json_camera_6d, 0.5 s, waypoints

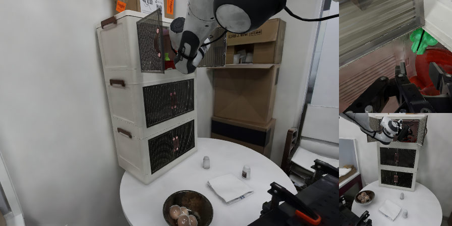R 79 -307 965, 14 8 99, -39 92 -2, 38. Camera 612, -5 -96 -29
{"arm": {"position": [0.079, -0.307, 0.965], "rotation": [0.910, 0.384, -0.158, -0.392, 0.920, -0.020], "gripper": 0.038}}

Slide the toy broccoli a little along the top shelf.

{"arm": {"position": [0.075, -0.306, 0.968], "rotation": [0.909, 0.387, -0.153, -0.393, 0.920, -0.007], "gripper": 0.038}}
